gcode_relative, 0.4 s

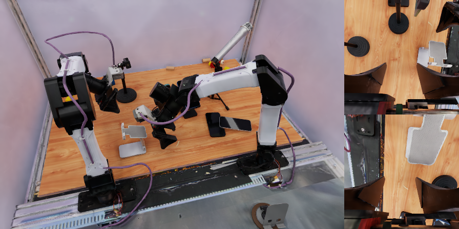R 145 86 107, -7 58 -81, 99 11 0, 85. L 315 230 167, 8 -73 -68, -99 -14 4, 85. Camera -403 163 779, 69 -16 -70, -23 -97 0

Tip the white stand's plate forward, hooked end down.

T1 G91 G1 X4.9 Y-10.5 Z-39.7 A15.0 B1.8 C0.3 S81.7
T2 G91 G1 X-76.4 Y-2.8 Z-0.8 A13.8 B0.8 C-2.5 S85.6
